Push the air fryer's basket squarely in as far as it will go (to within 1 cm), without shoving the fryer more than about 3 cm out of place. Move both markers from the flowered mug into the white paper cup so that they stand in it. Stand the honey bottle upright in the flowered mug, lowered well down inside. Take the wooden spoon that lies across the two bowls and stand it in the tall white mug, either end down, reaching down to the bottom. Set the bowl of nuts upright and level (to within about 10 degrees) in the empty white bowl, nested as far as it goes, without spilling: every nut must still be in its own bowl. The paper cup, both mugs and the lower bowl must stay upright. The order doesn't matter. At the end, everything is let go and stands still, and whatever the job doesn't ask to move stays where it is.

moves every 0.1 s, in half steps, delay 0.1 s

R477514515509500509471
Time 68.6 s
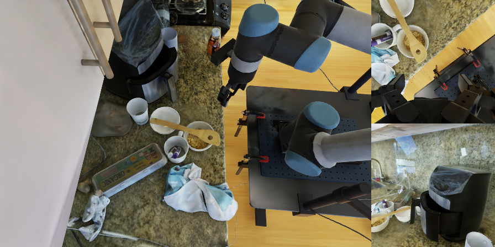C563 R538662356498600499570502571085

R453530530517500517471
R424552551531498529473
R409562560534498535488
R400570566539498538500
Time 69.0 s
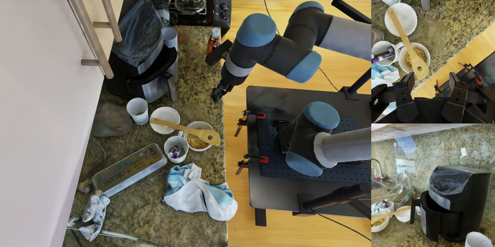C563 R529667363485598512569502572056

R399570565537498537500
R402572565539498538500
R402570565537498537500
R420562553532500531500
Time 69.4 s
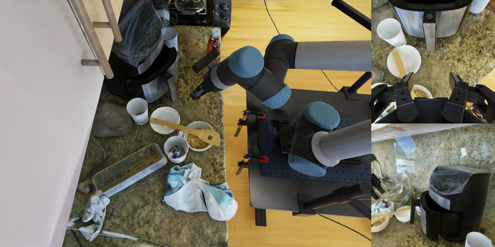C563 R509678375461585535568501573056

R434552544525500523500
R468532521513500512500
R490518507505498504500
R505506496
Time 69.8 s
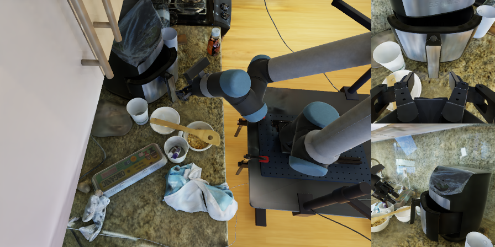C563 R498685383449573546568501573056

R506508499
R506506499
R504506498
R501504498
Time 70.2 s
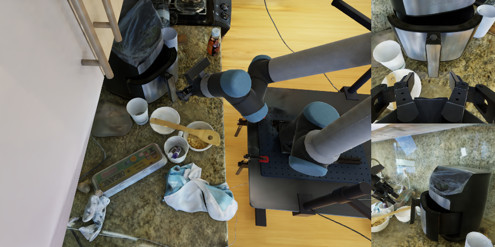C563 R498686382449573546567500574056

hold
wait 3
R493518510503502502500
R484534518505502506500
R469560532512502511500
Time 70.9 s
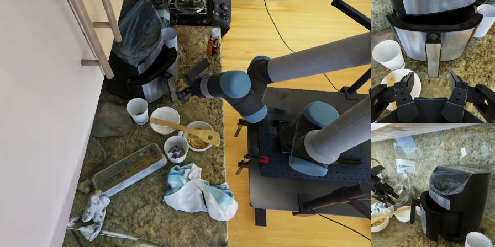C563 R498687383449572547568500574056

R461572541512500514500
R455570549512500511500
R454554550505500506500
R457530543
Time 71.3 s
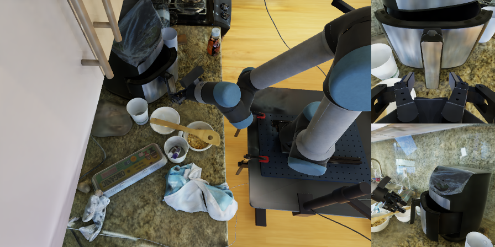C563 R490700391444565552568500573056

R463514535
R479500519502500501460
R491496509502500501460
R499494502500500500460
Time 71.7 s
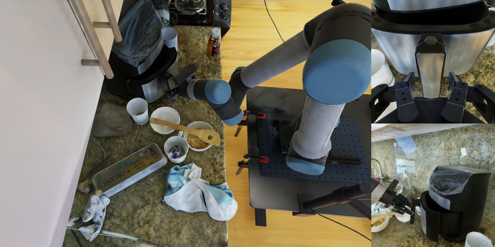C563 R485702396444564552568500573040

R500494500500500500460
R507494510500494500466
R512494521502488501466
R518494530500482500466
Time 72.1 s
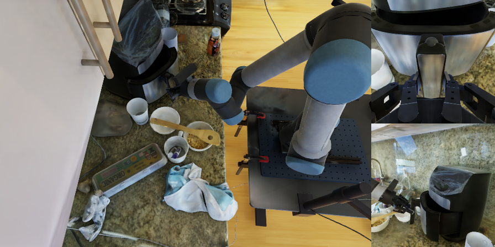C563 R486702396443565551566500575034

R518492530502482501490
R515492533502482501490
R510492534502482501490
R500492534500482500490
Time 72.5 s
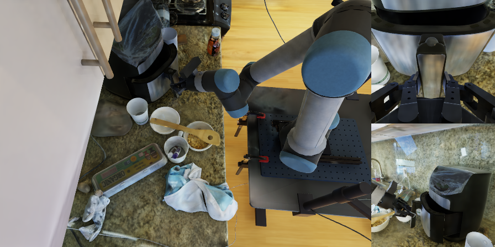C563 R489702402438565544558500582034

R493492534502484501490
R484492533500486503490
R479492532500488503490
R475492531500490503490
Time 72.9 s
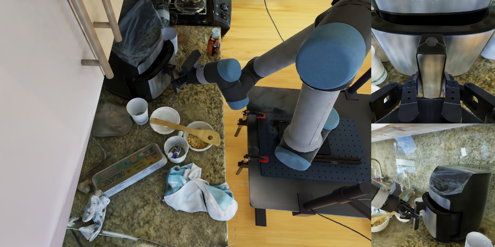C563 R488702407434565537549500587034

R473494530502490501490
R473496527502492501490
R476496522502492501490
R478496516
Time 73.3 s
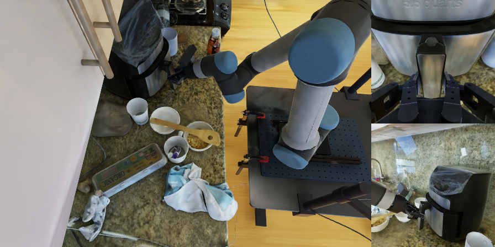C563 R484702412431565533544500590034

R481496513
R484496508
R491496506
R495496504
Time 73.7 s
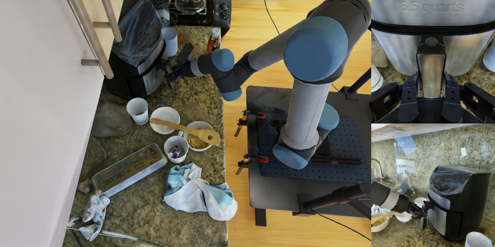C563 R482702414431564533543500590034

R498496503
R498496503
R498496503
R498498503
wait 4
R500498500500500500522
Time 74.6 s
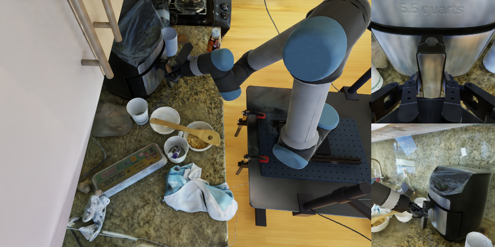C563 R481701414431564533543500590034

R500498500500500500522
R523492489500500500522
R545486478500500500516
R552482449497510498532
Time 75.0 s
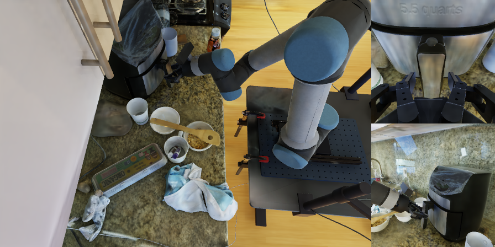C563 R485700413431564533543500590056

R544484426492520497529
R522490395486536495529
R508498383482544494518
R495500373479550492505
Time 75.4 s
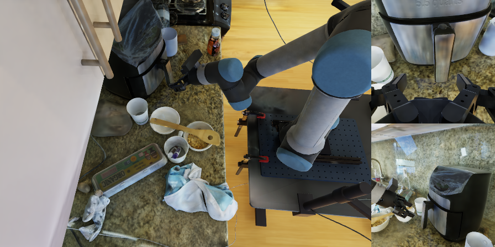C563 R490698400437567539556504583082

R497500374480550493500
R497496374480552493500
R497498374480552493500
R499494376480554493500
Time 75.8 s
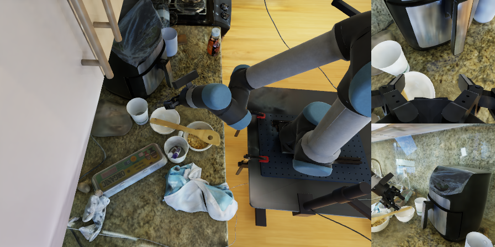C563 R489698377455576548580510559085

R500494377480554493500
R502494378480554493500
R500498377477552494500
R501498375479552492500
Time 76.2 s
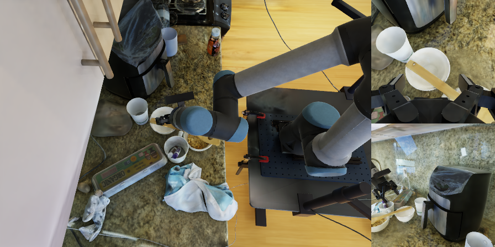C563 R488697355476583550595512527085

R501500375479554492500
R500500377480554493500
R499500378480552493500
R501500397483542493500
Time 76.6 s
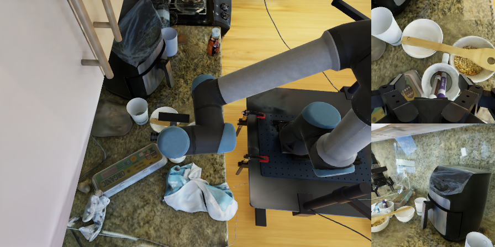C563 R488696330497591542599508488085

R502502415487536493500
R504504454492520497500
R502504480497508498500
R504504498
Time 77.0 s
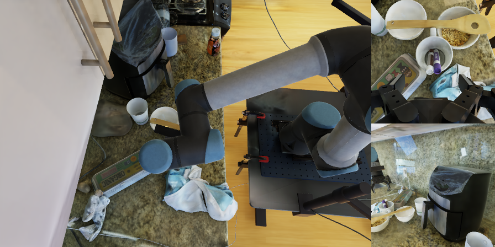C563 R488695320505593536596505472085

R504504498
R504504498
R504504498
R504504498
R503504500
R503504500
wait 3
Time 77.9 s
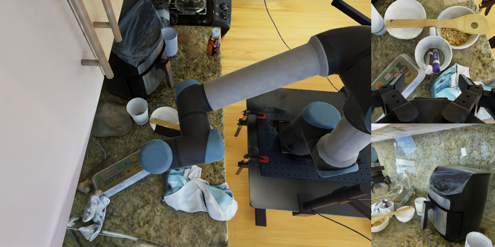C563 R488696320506593536596504473085

hold
R502522504500500500471
R501544508501500498471
R503564517501500498472
R502568521501500498487
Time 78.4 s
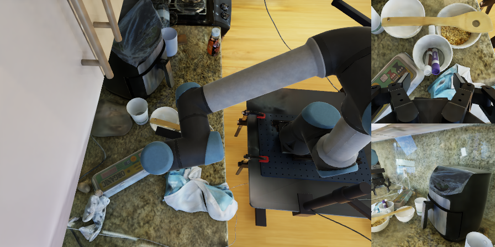C563 R489702321507593536596504473056

R504558522
R502546518
R501522513502500501460
R500508507502500501460
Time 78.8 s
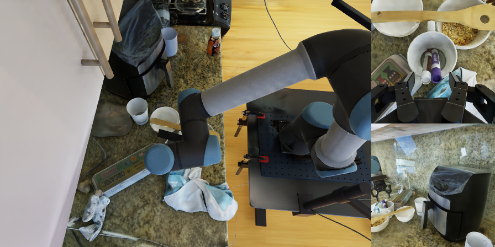C563 R489711324507593536596504473055

R499498504500500500460
R499498502500500500461
R499498502500500500472
R499498502500500500472
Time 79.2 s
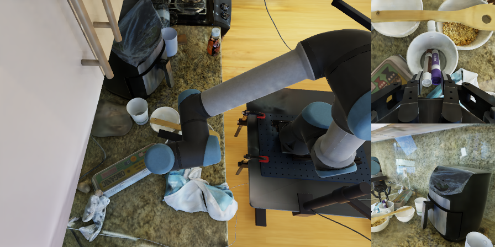C563 R489711324507593536596504473028

R499498502500500500472
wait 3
R497474490
R496450482
R495410479
R495388484
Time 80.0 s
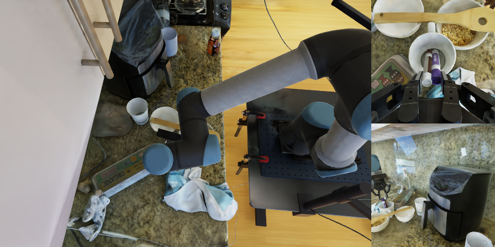C563 R489706323507593537596503473028

R489370495
R482370504
R467410528490474493490
R456452547481450486490
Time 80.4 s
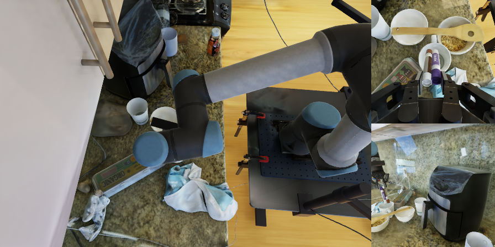C563 R486683323507593536597502476028

R444484568475434480490
R438484576477436481490
R433480580478438479490
R435478579478438479490
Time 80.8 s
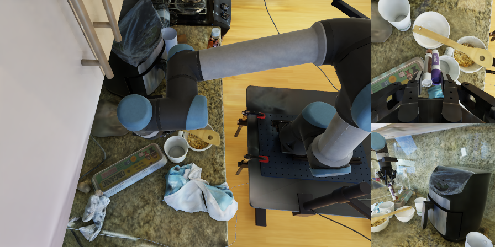C563 R477681334507596526599489513028

R434474578478438479490
R435474579478438479490
R434480578476438478490
R435490579476438478490
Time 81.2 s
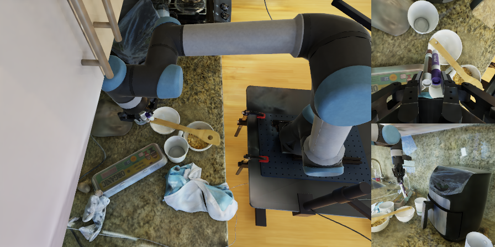C563 R464676350514598514581481556028

R435500579476438478490
R437506578478438479490
R448508566481448482490
R456510554485458487490
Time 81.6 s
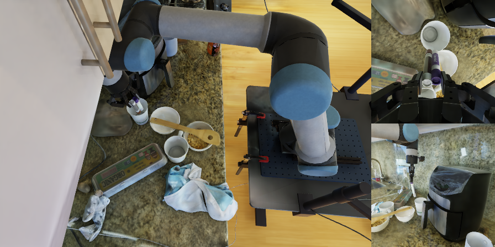C563 R454676363522597508555481581028

R476508530492478494490
R488506513497490498490
hold
hold
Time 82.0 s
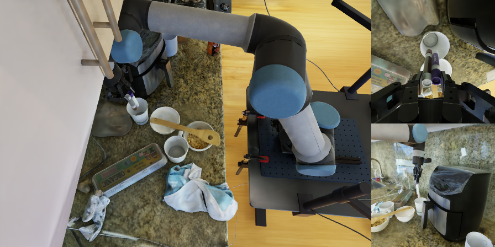C563 R450677368525597506542483589028

hold
hold
R499522502
R498544506
R499570512
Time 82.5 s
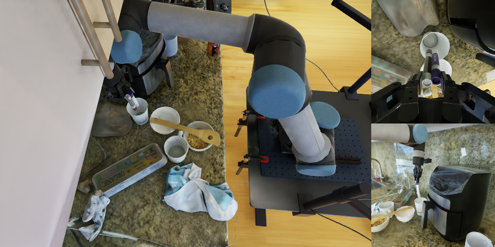C563 R450679368525597507542483589028

R501580516
R503588517
R501588516
R502580514
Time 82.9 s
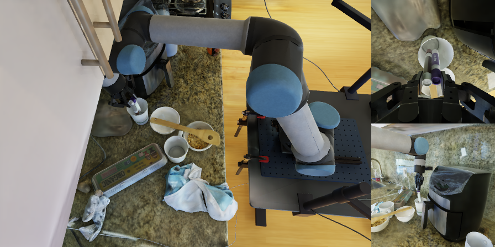C563 R450692371525597507542483589028

R502570511
R503554510
R501542508
R504524505
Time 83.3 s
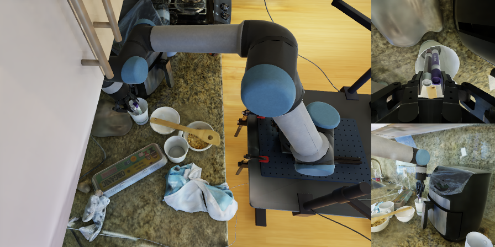C563 R450704372525597507542483589028

R503512502
R503506502500500500522
R502504501500500500522
R502502501500500500522
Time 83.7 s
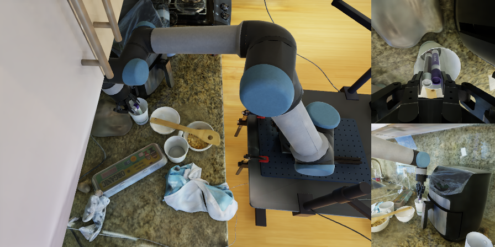C563 R450706373525597507542483589032

R502500501500500500514
hold
hold
hold
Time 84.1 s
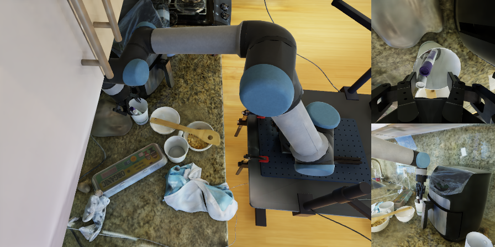C563 R450706373525597506542483589050

hold
hold
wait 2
R500472500
R500448500
